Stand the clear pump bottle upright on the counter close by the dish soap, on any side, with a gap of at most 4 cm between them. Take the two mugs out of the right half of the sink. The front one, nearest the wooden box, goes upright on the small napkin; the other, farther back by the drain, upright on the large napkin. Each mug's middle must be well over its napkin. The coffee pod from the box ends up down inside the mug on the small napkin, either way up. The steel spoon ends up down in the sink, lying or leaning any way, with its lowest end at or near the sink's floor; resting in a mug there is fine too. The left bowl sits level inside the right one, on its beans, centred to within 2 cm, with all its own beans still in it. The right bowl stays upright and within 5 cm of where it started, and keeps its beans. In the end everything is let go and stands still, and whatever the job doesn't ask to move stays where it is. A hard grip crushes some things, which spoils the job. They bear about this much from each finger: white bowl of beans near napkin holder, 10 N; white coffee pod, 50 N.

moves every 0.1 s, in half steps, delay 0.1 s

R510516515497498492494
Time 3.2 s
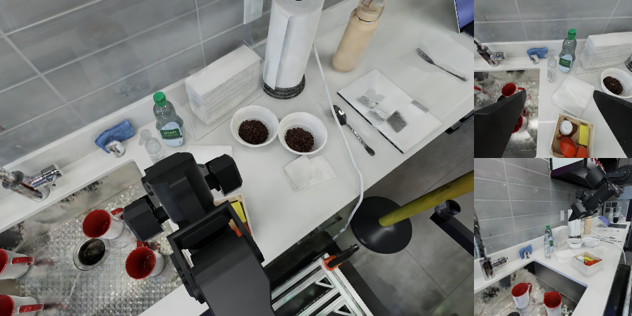C564 R471614297458563565585503552087

R518532531496498486494
R531558556494496473488
R542574573492494465489
R552588588489492457483
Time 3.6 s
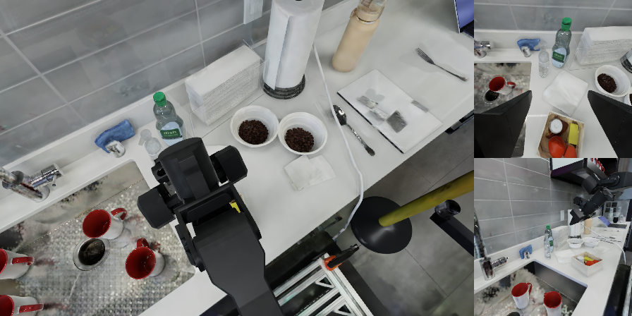C564 R477625306468572561584492554064

R556594595488492455491
R557596596487492454480
R557594596487492454492
R557594596490492454484
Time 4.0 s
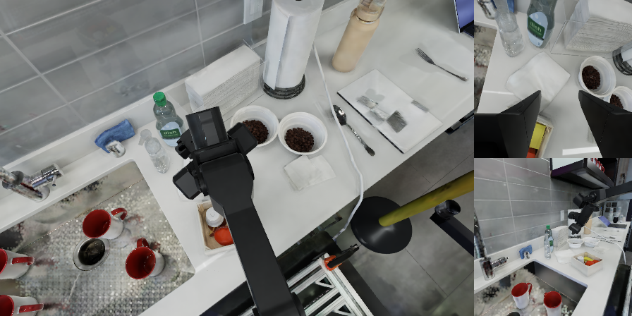C564 R489645325489585552575473561033

R558594598490492454500
R552582588490494462495
R546570575490494466505
R531548552494496475500
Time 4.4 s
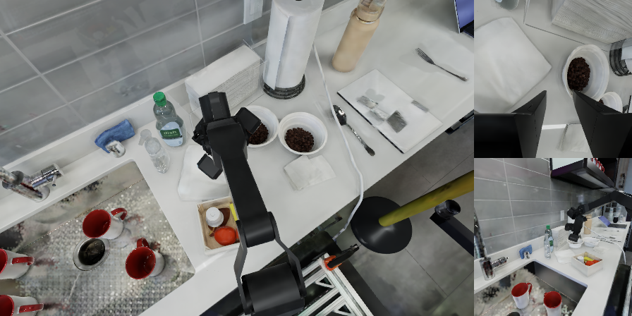C564 R500663342510588546562459567032

R522530534496498483500
R510512515500498493500
R503504505
hold
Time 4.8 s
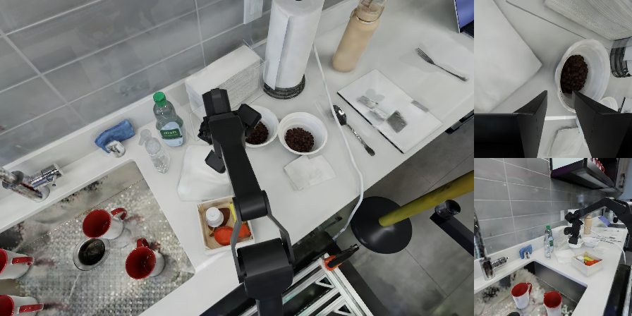C564 R503667346516588545558455568032

hold
hold
R503512508
R505524516
R510540527
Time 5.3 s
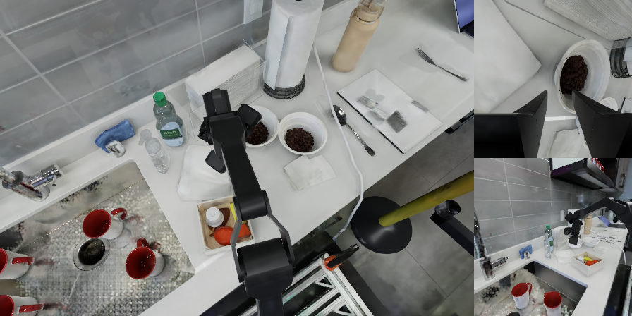C564 R503669347516588545558455568032

R512548533
R511544531
R508536523
R506526517
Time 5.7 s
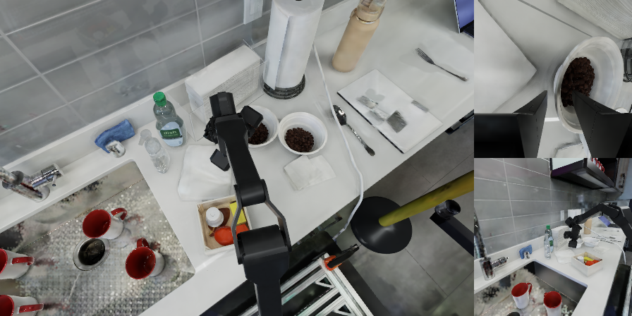C564 R505678352516588544558455568032

R506522513
R502510506
hold
R503500501500502500476
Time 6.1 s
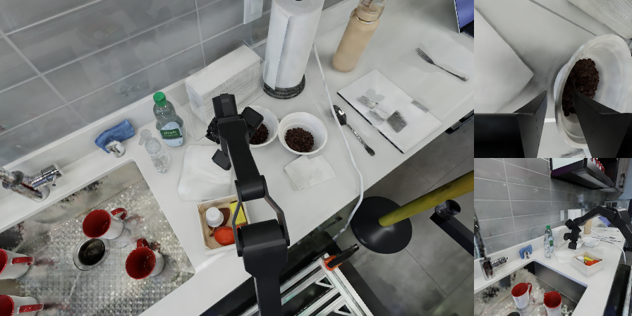C564 R506681354516588544558455569032

R501500502500502500476
R500498500500500500489
R500500500500500500505
hold
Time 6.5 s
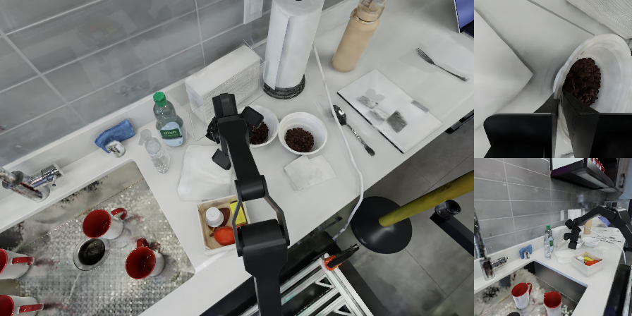C564 R506681354516588544558455568004

hold
hold
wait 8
R500480500
R501458497
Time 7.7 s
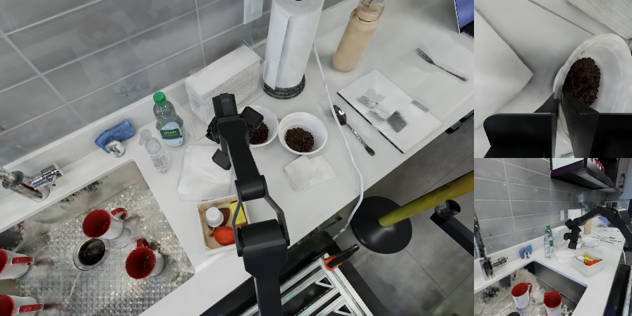C564 R506680353516589544558456569004

R503430498
R506412498
R521412496502506499500
R537418495502510499500
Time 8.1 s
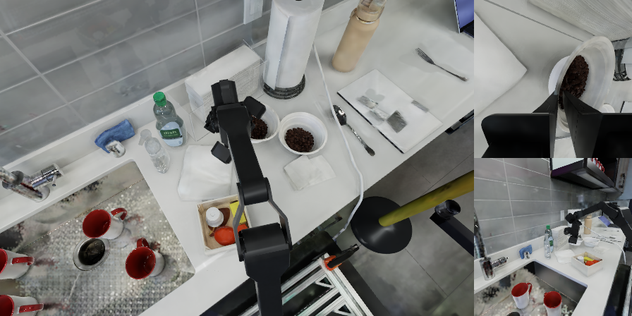C564 R507665353516588544558456568006

R562452493500518500500
R581482493500524500500
R593506493500528500500
R592514491500526500500
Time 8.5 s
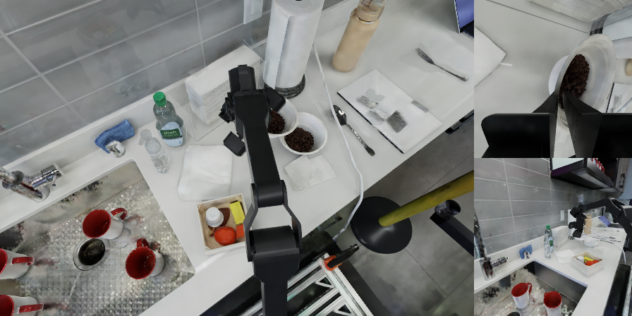C564 R522660352523588541568456559006

R588516493503524501500
R584516494503524501500
R563512495500520500500
R543508496500514500500
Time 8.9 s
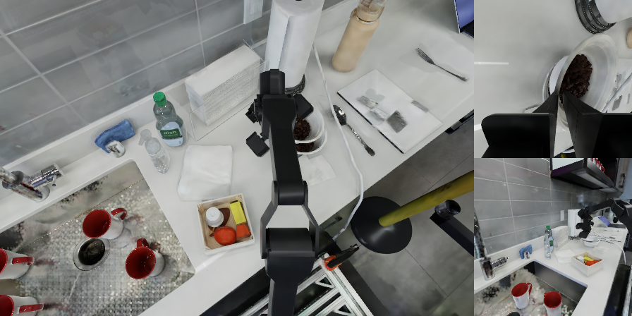C564 R539663350529588537576455547006

R519504500500506500500
R507502500
hold
hold
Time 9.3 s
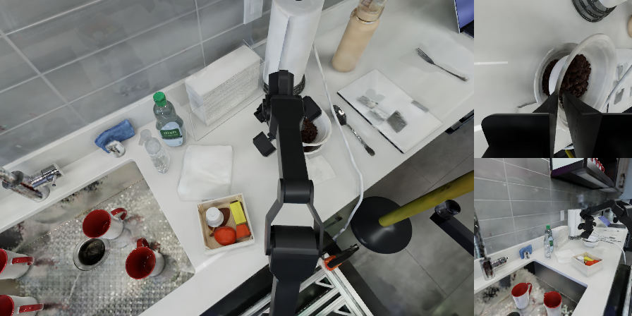C564 R541664350530588536578456545006

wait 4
R496508498
R495518496
R497524495
R498522497
R497518499
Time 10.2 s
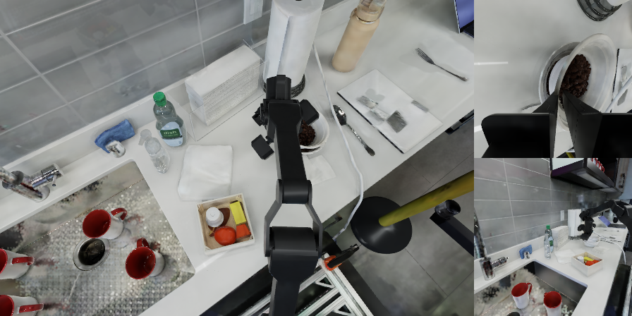C564 R540667350530588536578456545006

R499516498
R500510500
R500504500
R503500501500500500507
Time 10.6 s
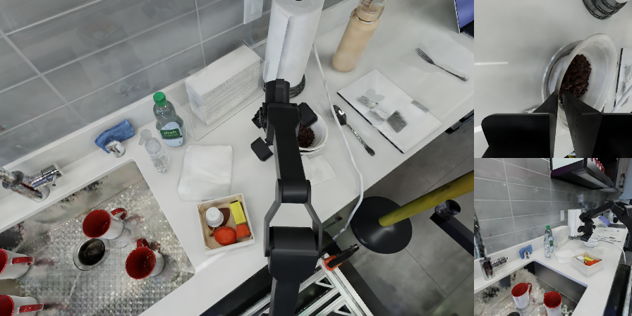C564 R540669350530588536578455545006

R503502501499500498507
R503502501499500498505
R503502501
hold
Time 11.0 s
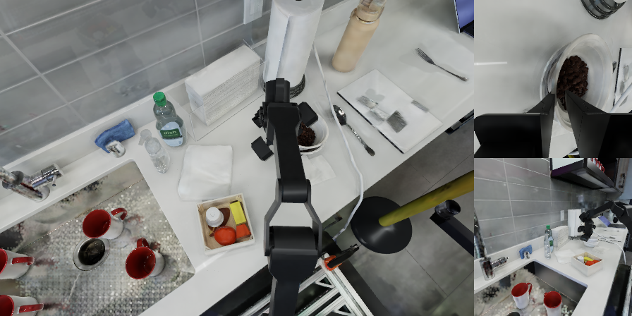C564 R540669350530588536577455544014

hold
hold
hold
R492496495
R485492488
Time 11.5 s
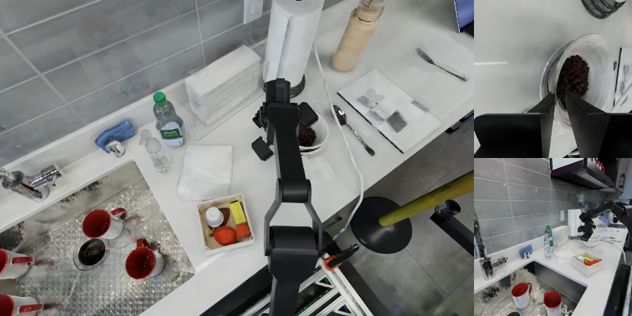C564 R540669350530588536577455545014

R475464476
R468442468
R432448465511494517512
R402468466523488533512
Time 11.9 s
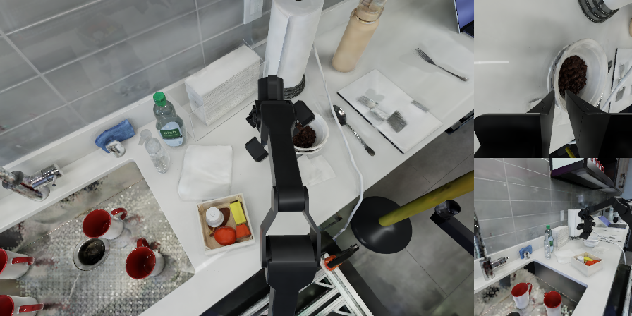C564 R533660344528588538578456544020

R374486462531484544522
R363492460534482549515
R360492459532484546519
R357492459527486542510
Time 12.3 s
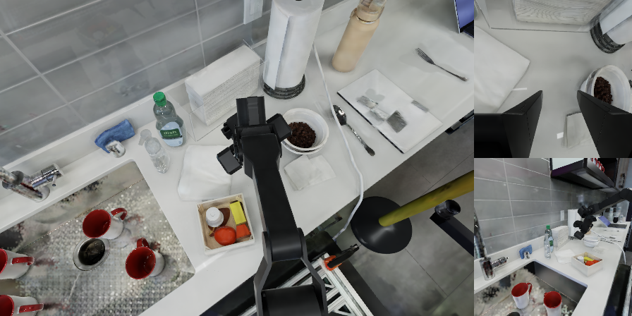C564 R505657337495581559585472545047

R359490458529486541520
R359488458531484544512
R361488458530484547514
R361488458532486546506
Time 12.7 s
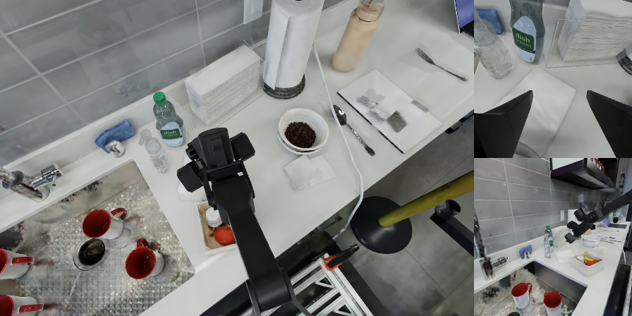C564 R476654329468561572586488549070

R375488461528488539505
R393486467524488534500
R430492481516492525500
R454498484510496515500
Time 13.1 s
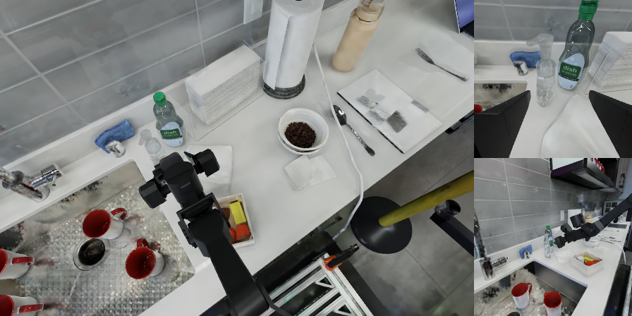C564 R454650322449538577583500555076

R482500495504498507500
R494500499
hold
hold
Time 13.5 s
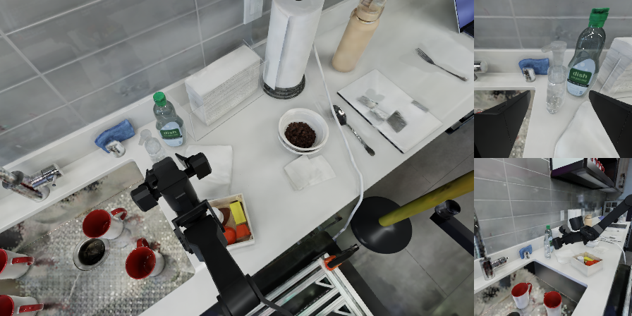C564 R452650322448535578583501555076

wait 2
R491508513
R482512528
R469518548
R462522563
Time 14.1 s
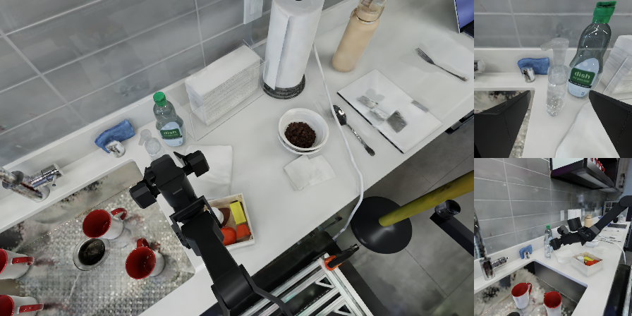C564 R449653327448535578583501555076

R462522563
R465520556
R474514541
R480510527
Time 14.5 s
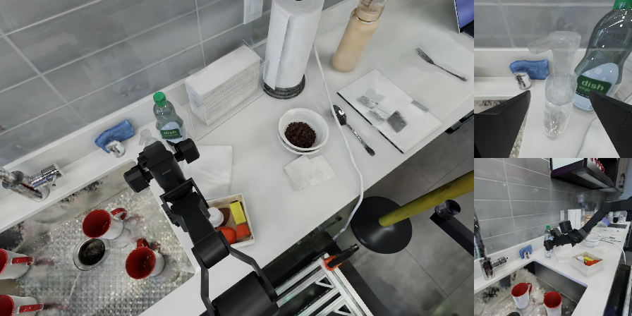C564 R442658338448535578583501555076

R490504514500500500460
R499500506500500500460
R500498500500500500470
R500498500500500500492
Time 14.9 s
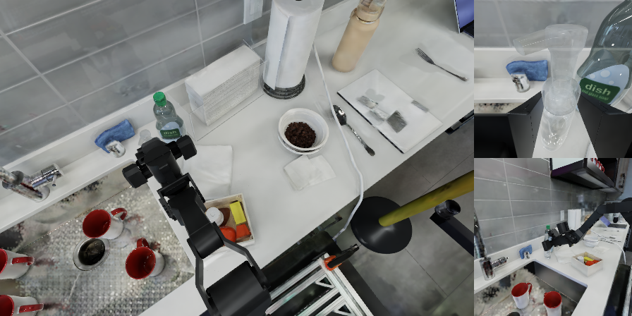C564 R441659340448536578583501555037

R501498502500500500494
R498498501501500502494
R498498501501500502494
R500498500500500500504
hold
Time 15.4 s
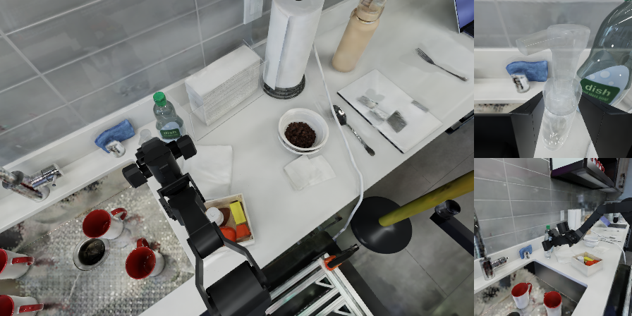C564 R441659340448536578583501555037

hold
hold
hold
R501488502
R502476499
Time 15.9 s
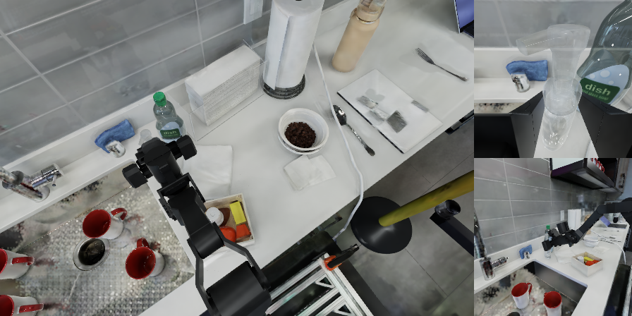C564 R441658340448536578583501555037

R512470504500504500500
R523470509500508500500
R524486511500506500500
R518500510
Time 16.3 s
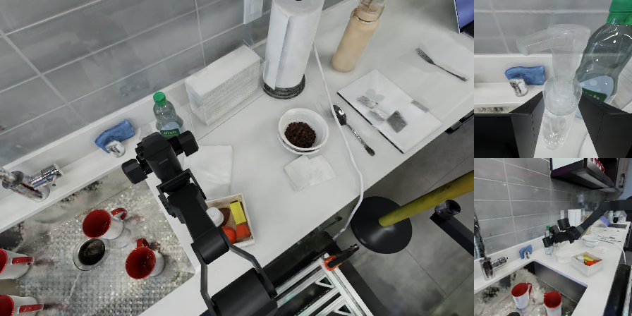C564 R444653341451535580585501552037

R509506503
R503504501
hold
hold
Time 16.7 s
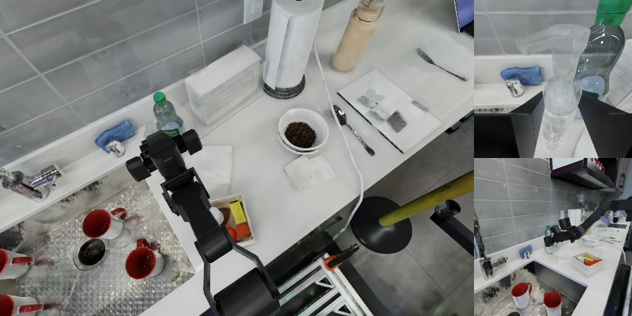C564 R445653342451535579585502552037

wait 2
R500516500
R500528500
R500528500
R500520500
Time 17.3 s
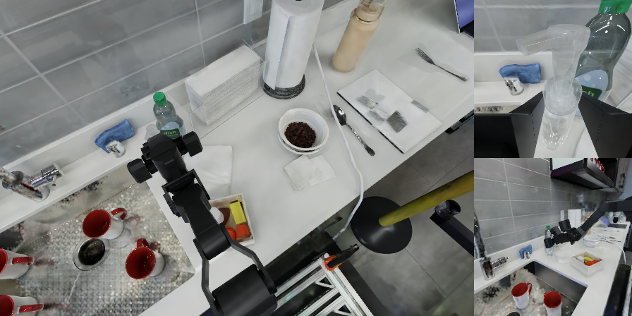C564 R445658342451536579585502552037

R501510502
hold
R501500502500502500526
R500500500500500500526
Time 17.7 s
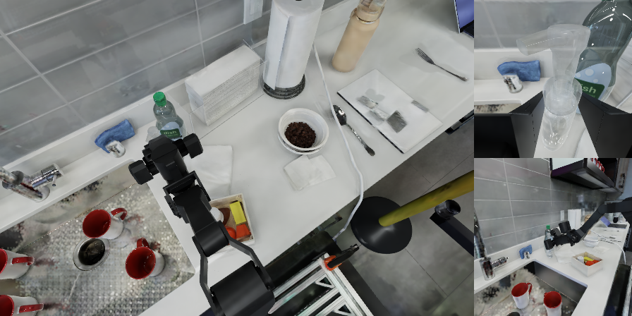C564 R445659342451535579585502552045

R500500500500500500517
hold
hold
hold
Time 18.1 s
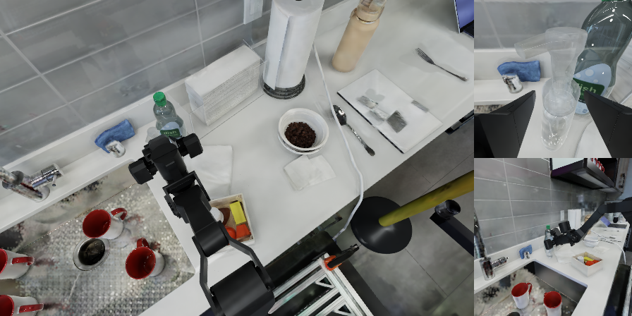C564 R445658342451535579585502552063

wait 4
R511494481
R523488462
R534460435
R541438419499498498500
R513420413495490492492
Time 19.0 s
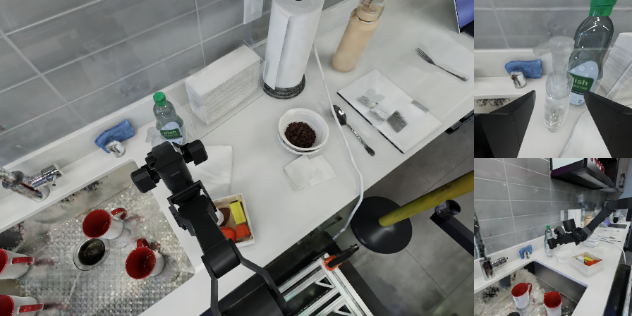C564 R451651330450536579585502553063

R485412414492482484492
R442460409487470475495
R413516406482464471500
R397558409482466471495
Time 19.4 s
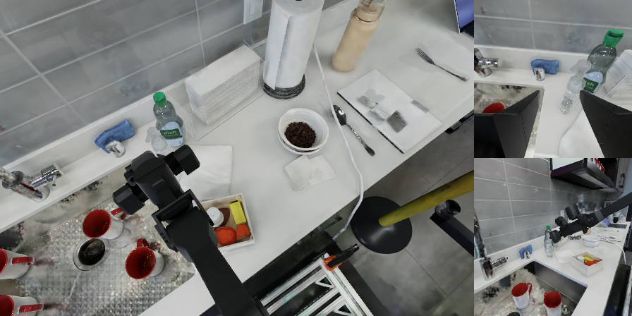C564 R441643312443550565573495568047

R400568419485472476500
R402574425487476480494
R402580430486474478500
R403584434487472475495
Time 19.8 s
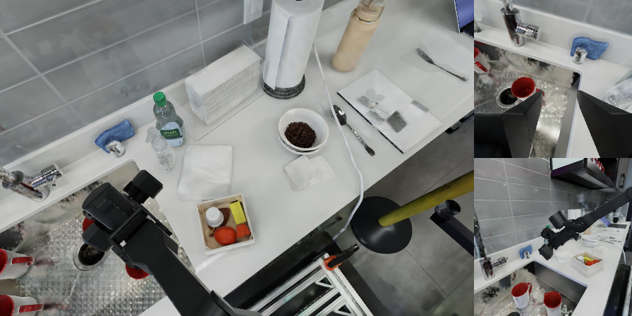C564 R421659295442566548558492581042

R403586438487470475500
R406596446488472477495
R407600455487474480500
R420598468490482485500
